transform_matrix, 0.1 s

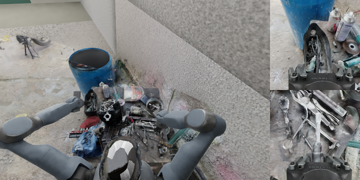R 403 -217 132, 7 0 -100, 59 -81 4, 27. L 571 428 222, 57 10 -82, 18 -98 1, 74. Camera -77 -37 1197, 66 3 -75, 9 -100 3
right matrix: 0.807 0.586 0.067 0.403 0.588 -0.809 -0.003 -0.217 0.053 0.042 -0.998 0.132; gripper: 0.027
left matrix: 0.803 0.180 0.568 0.571 0.151 -0.984 0.098 0.428 0.576 0.007 -0.817 0.222; gripper: 0.074

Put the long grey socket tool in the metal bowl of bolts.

right matrix: 0.776 0.616 0.137 0.479 0.624 -0.782 -0.014 -0.224 0.098 0.097 -0.990 0.132; gripper: 0.000
left matrix: 0.802 0.180 0.569 0.571 0.152 -0.984 0.097 0.428 0.577 0.008 -0.816 0.222; gripper: 0.075
